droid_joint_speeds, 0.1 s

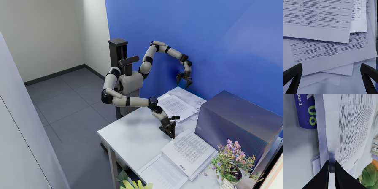R joints -79 39 -71 -105 5 53 -32, 612 -88 66, 66 3 -75, 75 2 66, 8. L joints -64 123 -56 -121 37 -13 -83, 302 354 125, 2 -42 -91, -100 -4 -1, 87. Torso joints 360. Base. Camera 1097 -743 933, -64 53 -56, 64 77 0

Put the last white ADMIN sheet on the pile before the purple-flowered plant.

[0.20, -0.29, 0.00, 0.49, -0.18, -0.17, -0.01, 1.00, 0.00, 0.00, 0.00, 0.00, 0.00, 0.00, 0.00, 0.00, 0.000, 0.000, 0.000, 0.00]
